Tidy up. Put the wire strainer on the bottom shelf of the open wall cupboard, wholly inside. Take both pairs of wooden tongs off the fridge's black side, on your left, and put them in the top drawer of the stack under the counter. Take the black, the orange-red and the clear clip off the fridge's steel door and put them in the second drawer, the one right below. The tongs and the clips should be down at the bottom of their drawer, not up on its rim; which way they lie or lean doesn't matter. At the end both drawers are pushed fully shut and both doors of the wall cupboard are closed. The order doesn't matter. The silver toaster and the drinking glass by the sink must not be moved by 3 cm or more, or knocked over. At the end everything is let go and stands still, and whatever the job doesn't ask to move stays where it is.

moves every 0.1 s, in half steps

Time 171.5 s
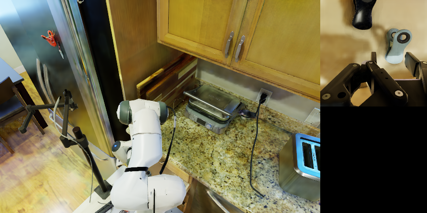C544 R464824419537593501569473433045e478656403

R409414495508528483500
R421408493508526485500
R440404494507522487500
R482386500501512494500
R516372504499504498500
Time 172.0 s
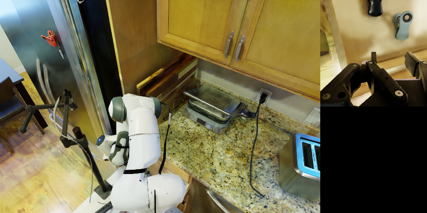C544 R448810421540592501559475423045e473646399

R544360506494498501500
R557352503491494504500
R560350500488492505500
R557352495490490508500
R551354494489488510500
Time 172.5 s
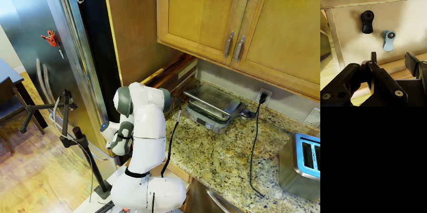C544 R456788426537593500562475425045e483628390

R545356492489486510500
R541358491491486510500
R541360493491486512500
R539364493493488511500
R537368492495488511500
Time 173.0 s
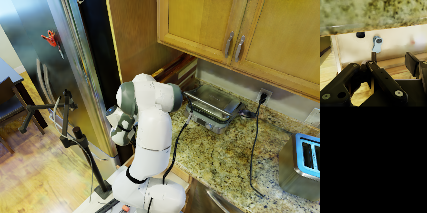C544 R463765429531595497568476431045e489610375

R533372491498488510507
R531374491498488508507
R528380488501488506506
R526384488501490506500
R526388488503490505500
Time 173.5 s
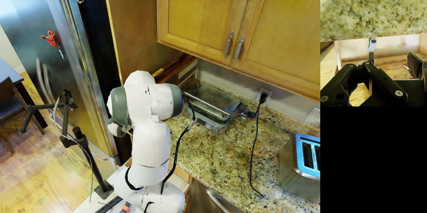C544 R467745430526597498572479434052e487599356

R526388488503490503500
R524388485506490501500
R523388483506490501500
R522386478506492499500
R520382478506492499500
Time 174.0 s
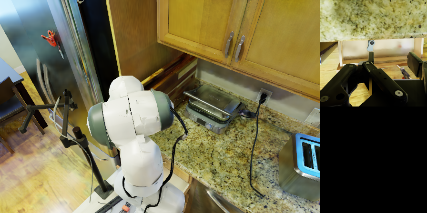C544 R471727431524597502575483436052e479593337

R516376477506492499500
R512372476508492500500
R507366473512492501500
R503362470514492501500
R500356465514490501500
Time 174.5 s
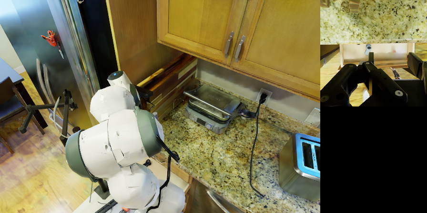C544 R474705430526596509576485437052e472594316

R499350463516490502500
R495340460518490502500
R493330461520490503500
R483316461522490503500
R472308462522488503500
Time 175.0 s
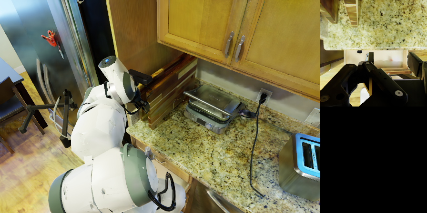C544 R476675427529593523578490438052e469599294

R453308464524488502500
R436312468525488500500
R412324473527488498500
R396332477528488496500
R377348483528492494500e492518475
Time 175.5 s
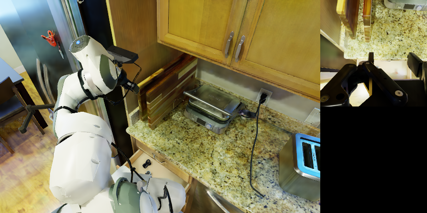C544 R464641424532585542581499441052e468607280

R364360486529494492500e487510493
R352372491527496490500
R347380496527498490500
R344384499527500490500
R344386506527500490500
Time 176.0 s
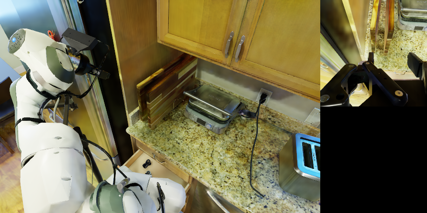C544 R437618422537570561583504444052e462609279

R349388513527502490500
R350390515525502490500
R355398521523500489500
R356404525523500491500
R360418536521498491500e438488594
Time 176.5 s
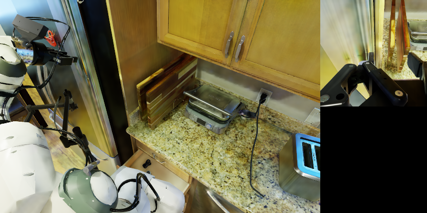C544 R410601425544552573584506446052e450610288

R362428545521498491500e434492601
R366448562519498490500
R369460575516496492500
R380480586513496491500
R389490593513496491500
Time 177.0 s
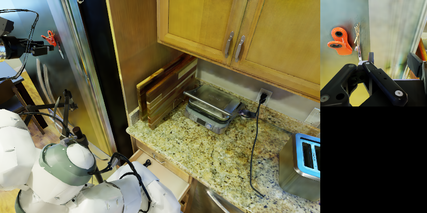C544 R386597439546538580586503449052e435613305

R404502592511496490500
R411506588511496488500
R425506571511494490500
R435504554508494492500
R452494530505494495500
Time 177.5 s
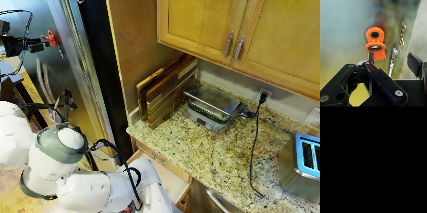C544 R375601454549530582586499449052e426619321

R463486510504494499500
R471482499501494502500
R475484494499494504500
R479486495499494504500
R481490495497494503500
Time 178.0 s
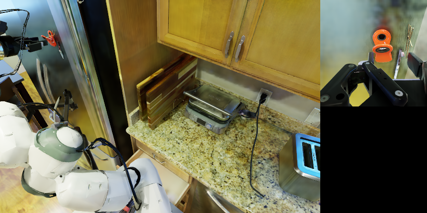C544 R372600455548529583587500450052e424621323

R484492498
R490494500
R496496501
hold
hold
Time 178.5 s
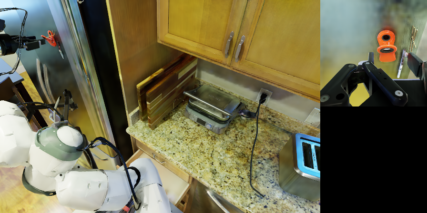C544 R370599455546530584588500452052e424621324

R503502497
R503502497
R505500497
R505500497
R505500497
R505500497
R503502497
R503502497
R503502497
R501504496
R503504497
R502504499
hold
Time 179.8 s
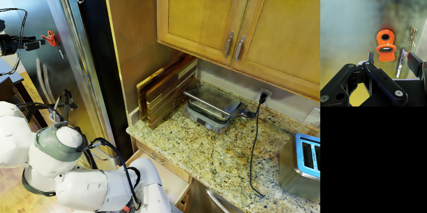C544 R371599455546530583587500452052e424622324

hold
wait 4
R506504516
R515510532
R522514546
R523516557
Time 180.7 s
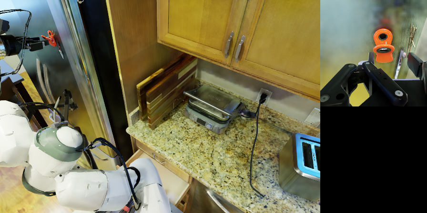C544 R374601458548530582587499450052e424622324

R520514560
R517512558
R509506541
R499502529503496503500
R492498517503494503494
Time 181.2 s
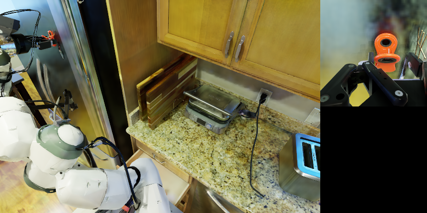C544 R378604464549530582586498449052e424622326

R487496513503494503494
R489498512503494503495
R489498512503496503500
R493498511
R496500507
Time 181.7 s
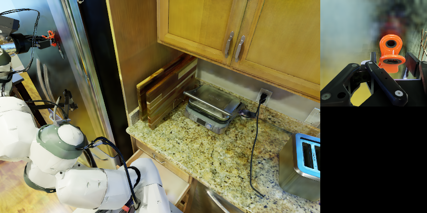C544 R377603465547529583587499451046e424622326

R497500505
R497502503
hold
hold
R498500500500500500494
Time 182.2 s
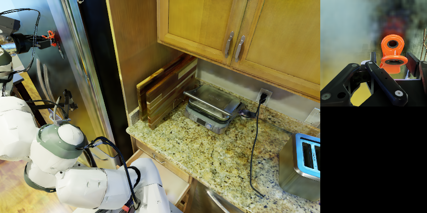C544 R376603466547529583587500451045e424622327

R500498500500500500494
hold
hold
hold
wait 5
R500500500498500500460
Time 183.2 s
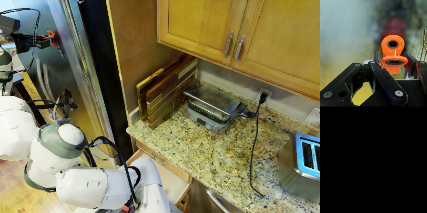C544 R376603466546530584587501451038e424621327

R500500500498500500460
R500500500500500498463
R502500499500500498466
R502500499500500498466
R502500499500500500466
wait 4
R505500503
R509500506
R509500506
R509500506
R507500506
R507500506
R507500506
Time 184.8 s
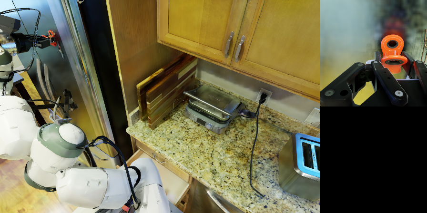C544 R376603466546530584588501452033e424621326

R507500504
R505500503
R505500503
R482492448498500500490
R460484394496500501490
R468474361490496506490
R480468343485494511490
R522464355479490518490
